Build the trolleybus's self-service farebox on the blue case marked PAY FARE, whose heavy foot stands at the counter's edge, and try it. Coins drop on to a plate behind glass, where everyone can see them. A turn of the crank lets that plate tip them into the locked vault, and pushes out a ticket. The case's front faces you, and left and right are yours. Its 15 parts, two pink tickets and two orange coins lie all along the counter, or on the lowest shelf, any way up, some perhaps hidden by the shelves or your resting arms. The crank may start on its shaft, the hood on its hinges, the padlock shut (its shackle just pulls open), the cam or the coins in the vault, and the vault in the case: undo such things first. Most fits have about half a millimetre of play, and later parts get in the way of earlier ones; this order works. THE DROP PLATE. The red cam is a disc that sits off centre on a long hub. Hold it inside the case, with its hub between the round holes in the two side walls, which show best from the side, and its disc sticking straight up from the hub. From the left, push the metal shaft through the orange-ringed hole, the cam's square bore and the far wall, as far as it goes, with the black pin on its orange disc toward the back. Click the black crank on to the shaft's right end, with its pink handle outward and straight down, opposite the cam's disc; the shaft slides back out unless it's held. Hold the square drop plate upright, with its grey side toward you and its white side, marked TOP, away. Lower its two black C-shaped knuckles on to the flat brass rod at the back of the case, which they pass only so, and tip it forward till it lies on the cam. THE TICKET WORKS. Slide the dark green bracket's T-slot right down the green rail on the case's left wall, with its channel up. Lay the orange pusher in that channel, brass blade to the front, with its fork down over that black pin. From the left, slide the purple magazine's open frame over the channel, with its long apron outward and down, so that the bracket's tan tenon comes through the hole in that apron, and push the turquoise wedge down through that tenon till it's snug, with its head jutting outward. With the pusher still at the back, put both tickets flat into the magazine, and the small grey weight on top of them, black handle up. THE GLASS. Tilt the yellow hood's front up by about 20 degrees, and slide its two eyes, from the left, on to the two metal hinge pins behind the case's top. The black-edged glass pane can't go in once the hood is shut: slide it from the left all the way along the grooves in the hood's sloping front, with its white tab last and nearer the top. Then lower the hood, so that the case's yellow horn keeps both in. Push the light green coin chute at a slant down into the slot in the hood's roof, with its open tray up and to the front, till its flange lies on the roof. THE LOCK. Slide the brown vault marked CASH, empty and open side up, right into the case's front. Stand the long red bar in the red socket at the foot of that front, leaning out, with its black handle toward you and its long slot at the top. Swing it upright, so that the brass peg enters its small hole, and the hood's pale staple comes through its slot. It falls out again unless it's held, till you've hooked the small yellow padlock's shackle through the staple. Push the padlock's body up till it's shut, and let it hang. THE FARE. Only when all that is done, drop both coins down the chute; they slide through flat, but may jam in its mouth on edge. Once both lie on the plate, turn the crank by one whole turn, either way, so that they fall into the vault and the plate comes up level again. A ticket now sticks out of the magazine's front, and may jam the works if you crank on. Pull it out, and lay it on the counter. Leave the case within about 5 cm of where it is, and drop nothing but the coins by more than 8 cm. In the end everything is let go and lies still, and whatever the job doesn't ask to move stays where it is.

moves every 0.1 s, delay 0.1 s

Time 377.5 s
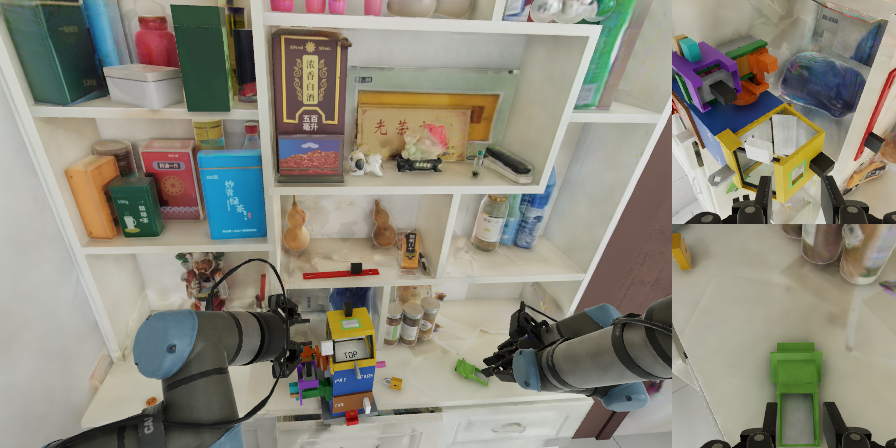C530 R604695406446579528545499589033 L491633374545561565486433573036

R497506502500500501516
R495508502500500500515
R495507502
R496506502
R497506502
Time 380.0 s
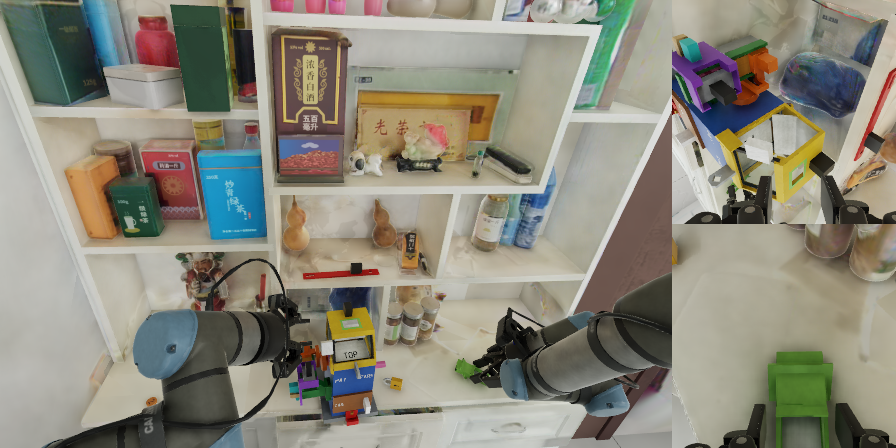C530 R599702408446579528545500589049 L491633374545561565486433573036

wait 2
R500500501500499501460
R500500501500499501460
R500500500500500501460
R500500500500500500466
R500500500500500500466
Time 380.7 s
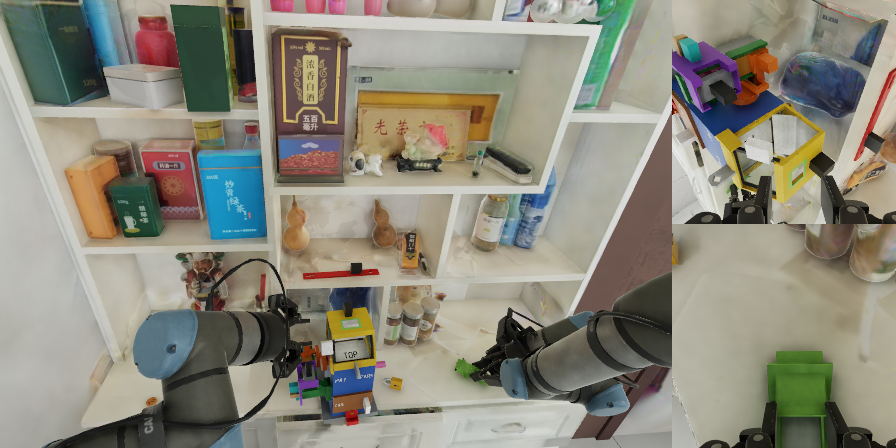C530 R599702409445579528545500589034 L491633374545561565486433573036

R500500500499500500466
hold
hold
hold
hold
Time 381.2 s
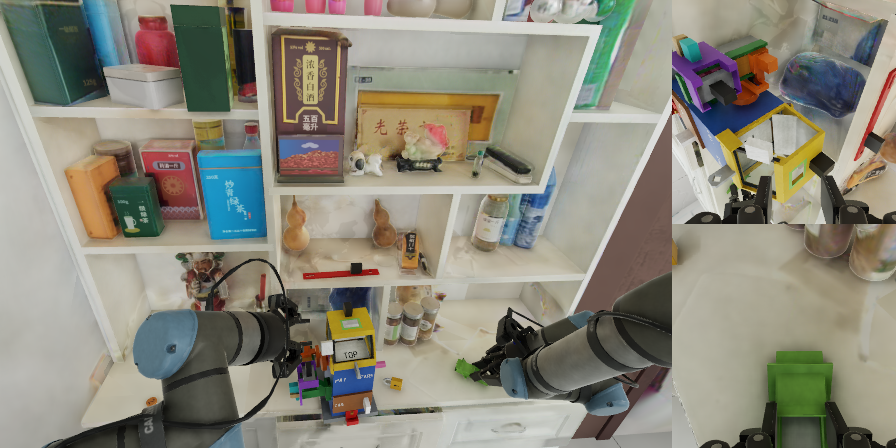C530 R599702409445579527545500589034 L491633374545561565486433573036

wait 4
R497495501
R487480504499501500490
R473458507497503501490
R459435508495506502490
R449418503494507503490
R443406494494508503490
